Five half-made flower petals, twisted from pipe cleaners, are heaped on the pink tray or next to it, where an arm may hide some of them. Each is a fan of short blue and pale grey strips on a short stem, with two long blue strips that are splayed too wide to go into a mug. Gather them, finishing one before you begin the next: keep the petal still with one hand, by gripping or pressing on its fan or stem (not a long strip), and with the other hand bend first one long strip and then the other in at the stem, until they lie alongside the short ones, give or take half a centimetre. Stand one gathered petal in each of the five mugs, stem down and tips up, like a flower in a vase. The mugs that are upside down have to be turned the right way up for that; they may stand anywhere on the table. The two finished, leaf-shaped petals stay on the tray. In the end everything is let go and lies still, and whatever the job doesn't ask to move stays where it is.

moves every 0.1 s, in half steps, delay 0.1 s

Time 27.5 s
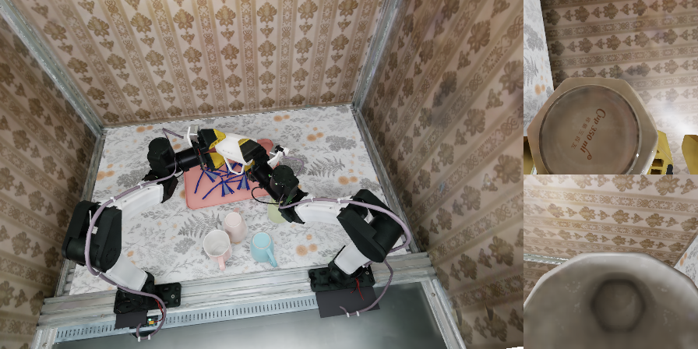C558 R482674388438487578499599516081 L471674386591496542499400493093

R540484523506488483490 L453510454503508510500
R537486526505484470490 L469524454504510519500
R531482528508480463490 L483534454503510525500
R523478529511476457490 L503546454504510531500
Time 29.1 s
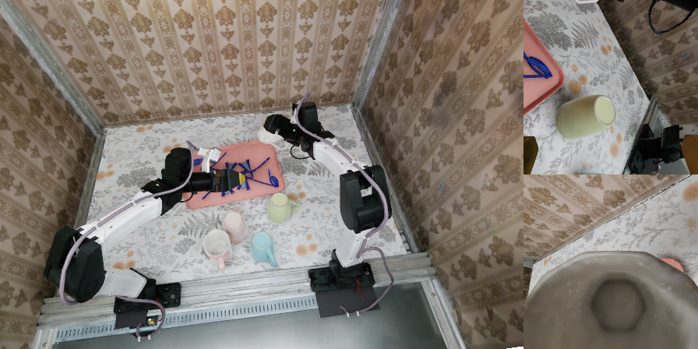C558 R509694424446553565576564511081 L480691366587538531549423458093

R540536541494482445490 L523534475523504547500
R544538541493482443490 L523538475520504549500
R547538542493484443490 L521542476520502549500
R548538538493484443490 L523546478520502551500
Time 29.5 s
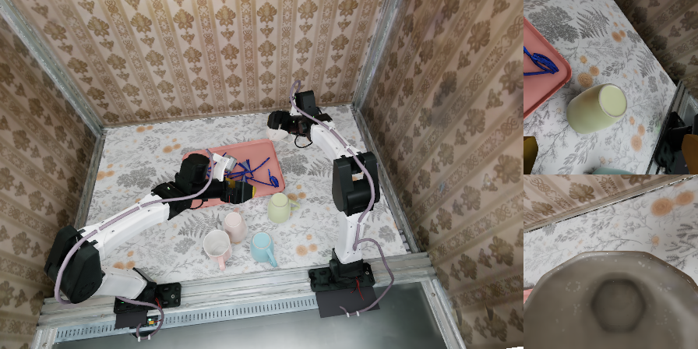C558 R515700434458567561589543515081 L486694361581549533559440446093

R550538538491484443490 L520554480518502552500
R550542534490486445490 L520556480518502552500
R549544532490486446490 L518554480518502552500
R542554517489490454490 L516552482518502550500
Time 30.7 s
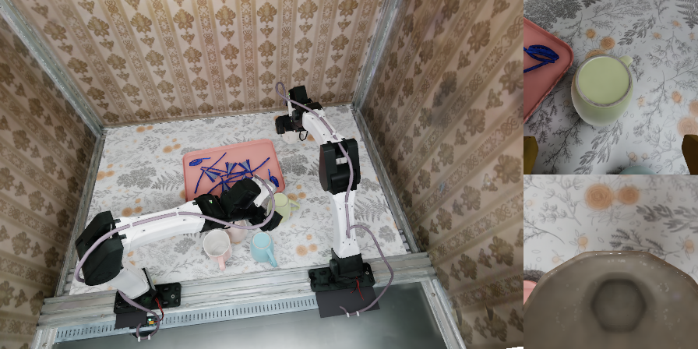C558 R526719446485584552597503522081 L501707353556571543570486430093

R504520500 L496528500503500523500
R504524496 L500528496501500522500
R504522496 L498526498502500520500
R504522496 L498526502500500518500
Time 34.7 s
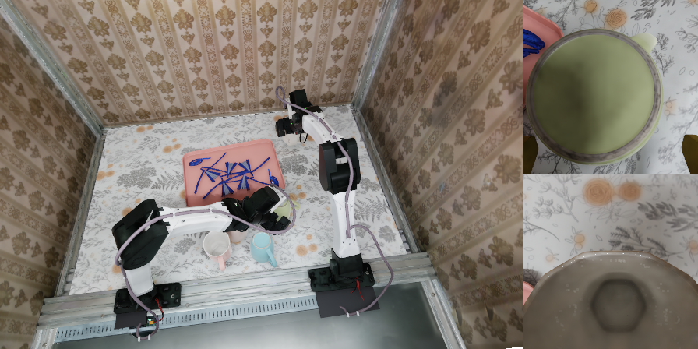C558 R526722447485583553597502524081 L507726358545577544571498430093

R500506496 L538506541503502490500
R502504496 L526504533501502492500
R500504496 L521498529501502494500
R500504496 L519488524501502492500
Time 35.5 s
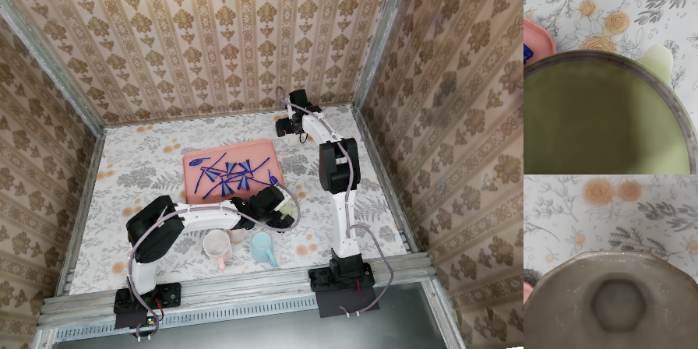C558 R526722447485583553597502524081 L511731361545577544571499430093

R500502498500502500513 L514484520501500492500
R500502498500502500511 L512486516501500494500
R491486507505498505500 L509490509
R482466514511498507500 L506496503
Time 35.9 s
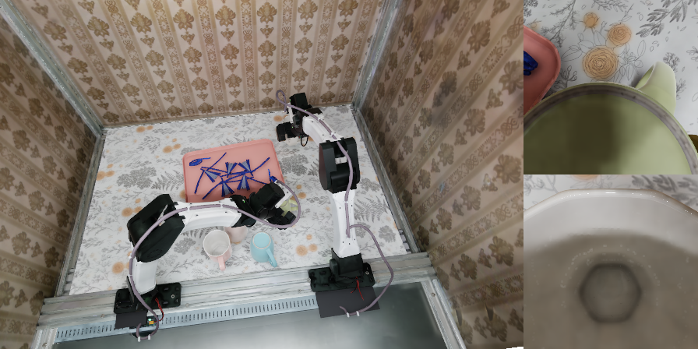C558 R529727444489587548597500522092 L512729364547576545572497430093

R482464516513498508500 L502500500
R482464516511498507500 L500502500500502500460
R482464516511496507500 L500502500500500500460
R484466514511498505500 L500500498500500500460
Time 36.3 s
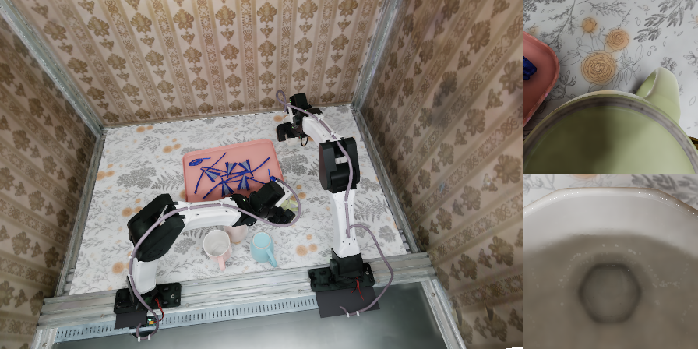C558 R529727444489587548597500522092 L512729364548576544571496430079

R488466515511498505500 L500500500500500500460
R491468511509498505500 L500500500500500500460
R494466503508498503500
R496464498
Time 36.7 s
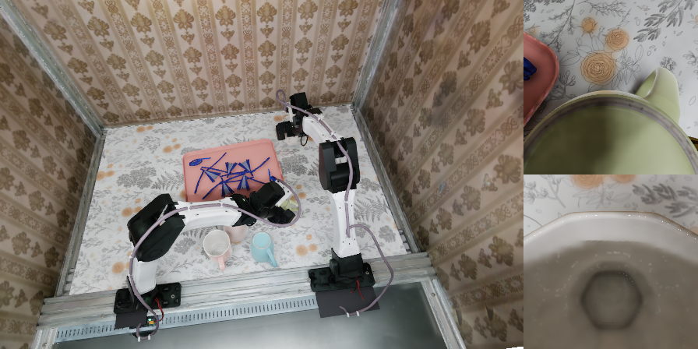C558 R528726446487585551597501523092 L512729364548576544571496430079

R501452488
R503446478
R507436461 L498490498
R511434443 L498480498
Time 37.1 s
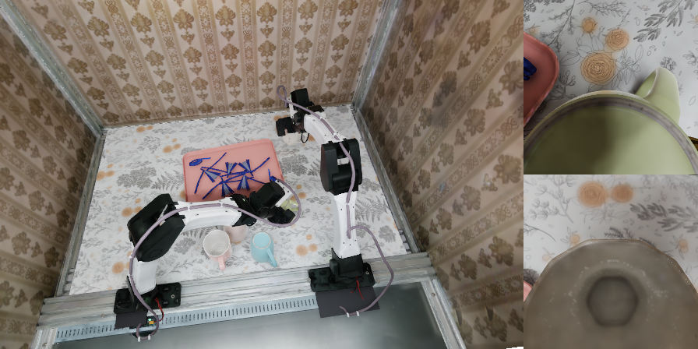C558 R528718446486582555597501523092 L512729364548576544571496430079

R511464443490500499500 L498480498
R506472432485500504500 L496456498
R501480424483502510500 L494432497
R493484409480502520500 L488408501497498492490
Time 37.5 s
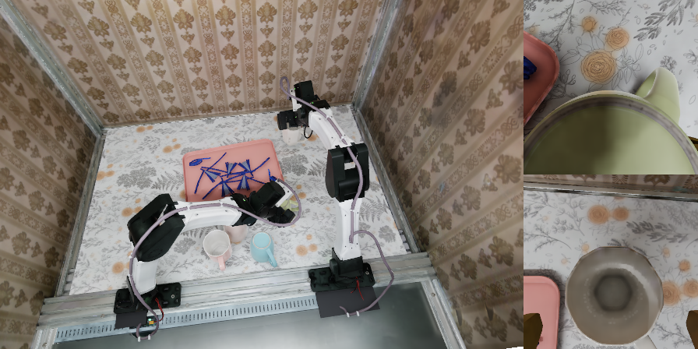C558 R528705442484579559597502523092 L512729364547577544571497430079

R483478407482504532500 L481386506496494481490
R470482410483504542500 L474374517496490465490
R462494415484506550500 L471364527495486453490
R454498424486506555500 L466372530493484443490
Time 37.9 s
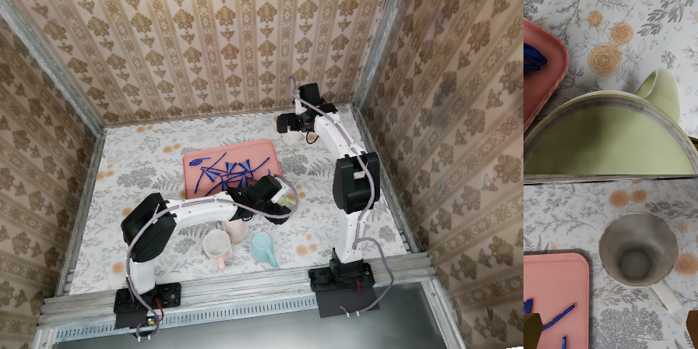C558 R525699429473579555596518522092 L509723365548578540572491431079

R450494432489506557500 L461394524487484440490
R449484438493506560500 L465408520485486438490
R447478439495508560500 L472408519485486436490
R446474441497508560500 L480396520490488432490
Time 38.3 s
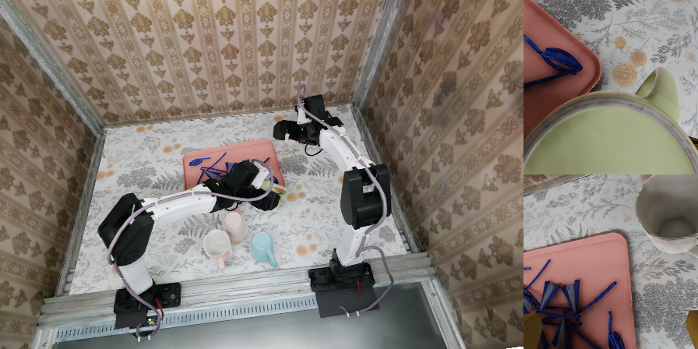C558 R520698417455572553588544516092 L499717370558572539576470442079

R442472441497506562500 L481384522492488429490
R440472441497504562500 L481376524494488427490
R442470441497504562500 L479376524496488427490
R444468443497504562500 L477376522496490429490
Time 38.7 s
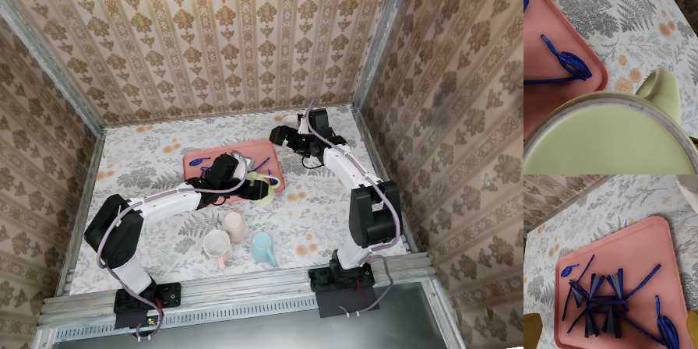C558 R513694407439557555573567511092 L493712374569561539572446456079

R444466443497506562500 L478376520496490429490
R446464443499506562500 L476376519496490429490
R448462444499506562500 L474374517498490429490
R454460448499506558500 L472372517500492430490
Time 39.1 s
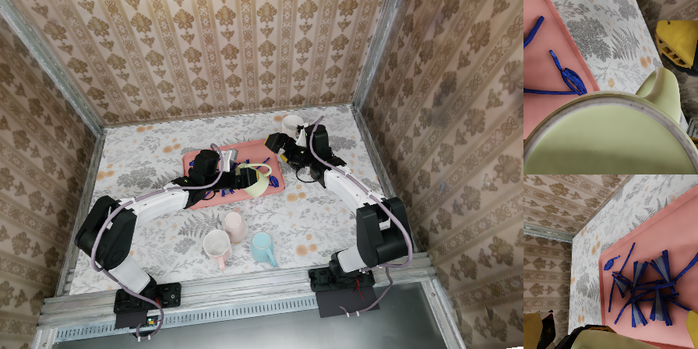C558 R506691397427539557551585507092 L487707380578546542560426470079

R459458455499506556500 L470370515500492430490
R463460457502508555500 L468366514502492432490
R468464460500510552500 L468366512502492432490
R483472476502510536500 L482378502508496447490
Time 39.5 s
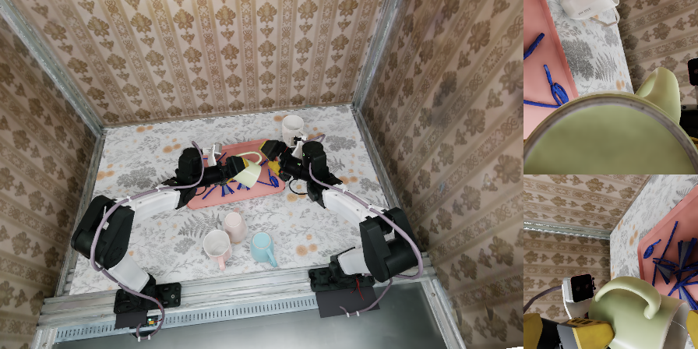C558 R498687388420520556527596505092 L481701385583530548541410485079

R490470485502512532500 L482384500510496451490
R493472487502512530500 L480390496512498453490
R492484481501510528500 L476396497511496455490
R497492488500510520500 L480408496512498465490
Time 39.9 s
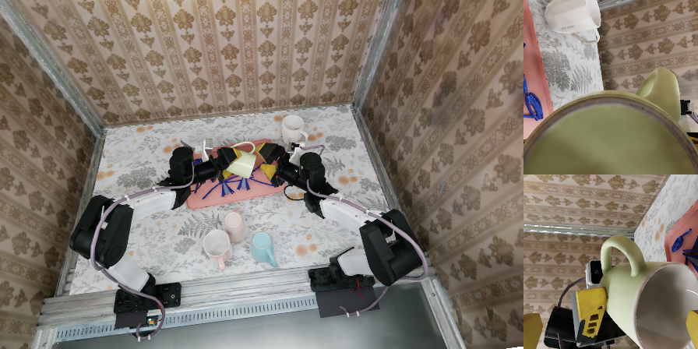C558 R494683384419507558512599504092 L478695388584517552524403492079

R501492492500510518500 L485412494514498469490
R501492492502510516500 L487418490513500471490
R499496490500510514500 L485424490513500471490
R499498490500508514500 L483428492513498473490
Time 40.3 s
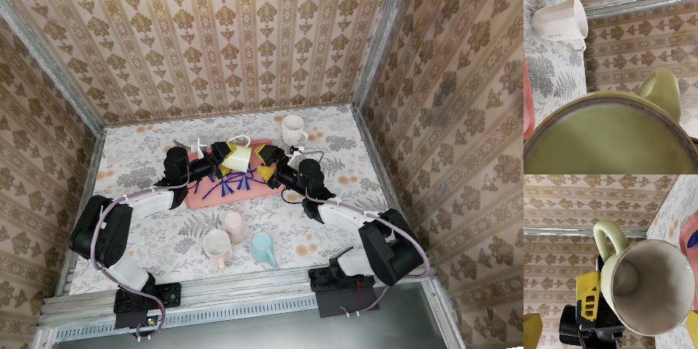C558 R493682381419501559503600503092 L476690390583509554514401496079

R503500494501508512500 L485434490513500477490
R503502492499508512500 L487436490513500477490
R501504492499508512500 L485438492512498479490
R501508494499508508500 L487444490514500482490
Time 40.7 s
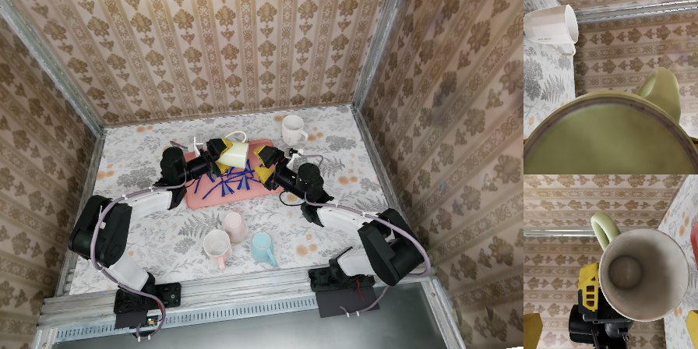C558 R492680380420496560497600504092 L474687391583504556506400498079

R504510498499508506500 L491450489514500485490
R506512503498508502500 L493454487515500490490
R506516503498506500500 L496458485515502492490
R506518501496506500500 L496460485515502492490
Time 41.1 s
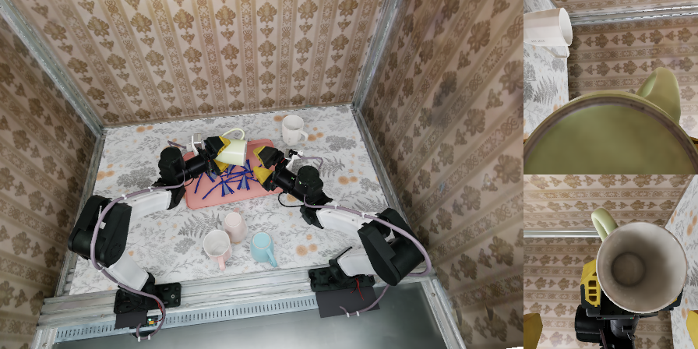C558 R492679379421493560494600505092 L473686391582502557503400498079

R506518501496506500500 L496460485515502492490
R504516500 L495460487515500492490
R502510502 L497460490515500494490
R502504502 L497464492513500495490
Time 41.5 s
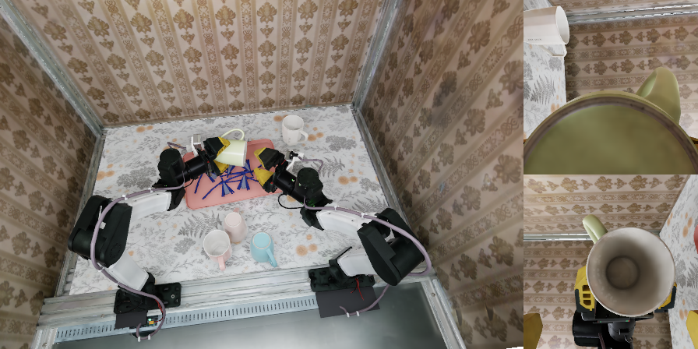C558 R492680379422494562495600503092 L473685390583499556501400497079

R500504502 L497470494510500497490
R498506500 L498478496506500499490
R498506500 L498490498
R498506500
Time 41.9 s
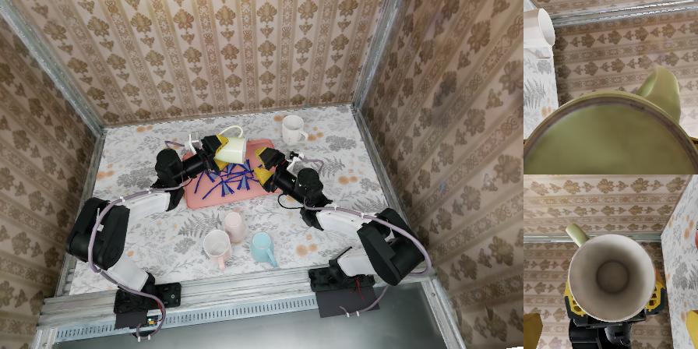C558 R492680379423493563494600504092 L473680389583494556499400491079

R498506500 L500506502
R500506500 L500506502
R500506500 L500506502
R500504500 L500506502
L500506502
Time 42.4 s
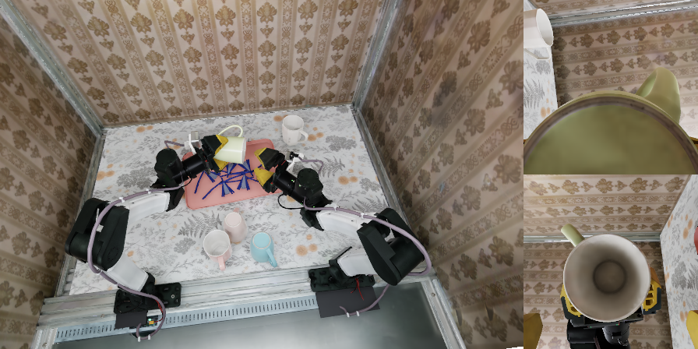C558 R492681379423493563494600504092 L473680389583494556499400491079

L500506502
L500506502
L500506502
hold
hold
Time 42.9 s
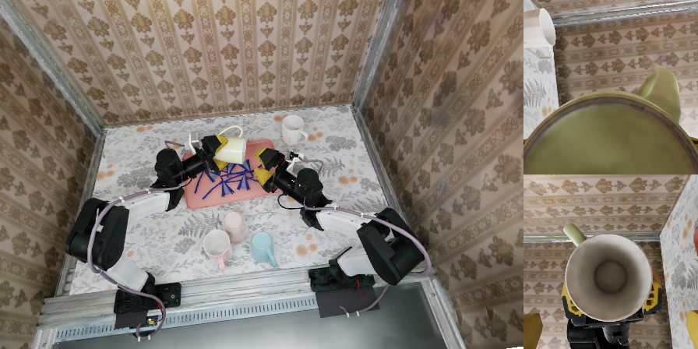C558 R492681379423494563494600503092 L473681389583495556500400492079

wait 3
R496496504502500500500
R493488507502502502500
R482484512
R474472515505502507500
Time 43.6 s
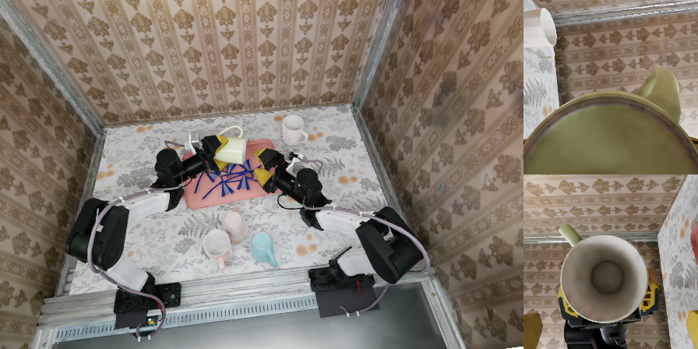C558 R492682379422495563495600502092 L473681389583495556500400492079

R465466522507502507500
R465458526509502509500
R466454528509504509500
R468454529509504509500
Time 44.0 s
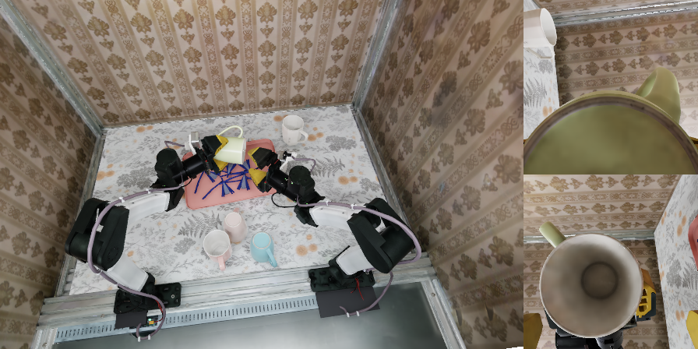C558 R487684382422497562496600500092 L473681389583495556500400492079

R468458531509504509500
R470460531509504507500
R479464522507502507500
R478462516507502507500 L509498495
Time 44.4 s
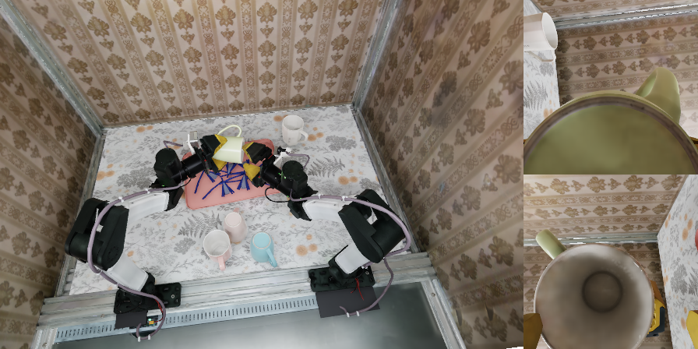C558 R483683386422496563496600501092 L471681390582495557500400492079

R476464513507500507500 L509500495
R472466515507500507500 L511500495
R475466511507498505500 L511500491
R473468507507496505500 L513500489500508500490
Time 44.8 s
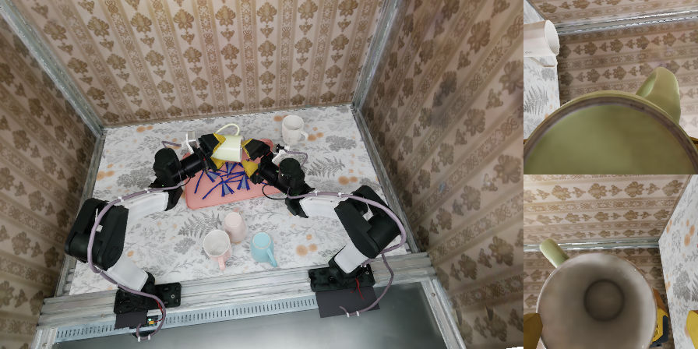C558 R482682389424496565495600501092 L470681392580495560500400492079

R469470504507494505500 L516500488500508500490
R467470504508494503500 L516500488500510500490
R466472500508492503500 L516500486500510500490
R466474498508492503500 L518500482500512500490
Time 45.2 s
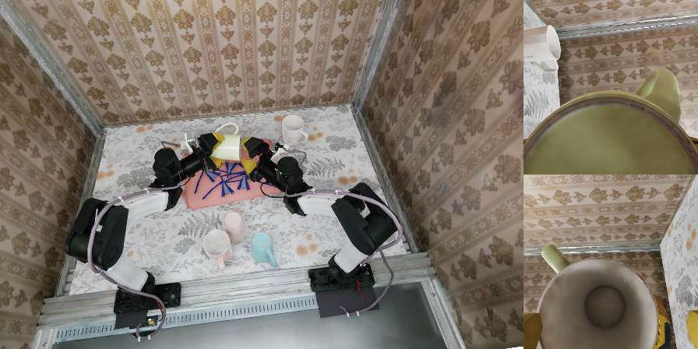C558 R481682391426495567494600501092 L469681392579495561500400492079

R468476494506490501500 L520500482500512500490
R469476492506490501500 L520500480500514500490
R469476490506490501500 L520500480500514500490
R469476490506490501500 L522500480502514500490
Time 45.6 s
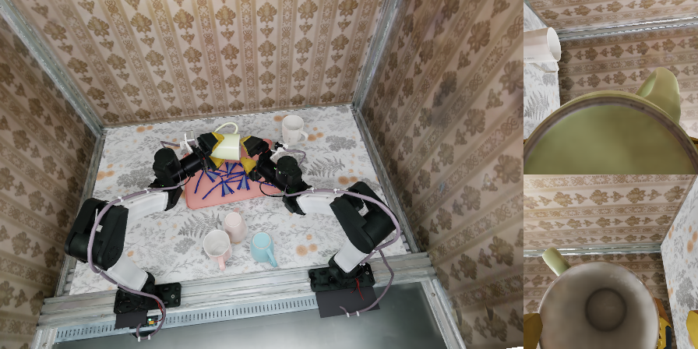C558 R481682391426495567494600501092 L469681393578495562500400492079

R469476490506490501500 L520500480502514500490
R469476490506490501500 L520500480500514500490
R469476490506490501500 L520500480500514500490
R469476490506490501500 L520500480502514500490
R480476482506490501500 L520500480502514500490
R489474475506490501500 L520500480500514500490
R509474459506490501500 L520500480500514500490
R529474443506490501500 L520500480502514500490
R533474441506490501500 L518500484500510500490
R528474451506490501500
R513480471506492501500 L489500511500494500490
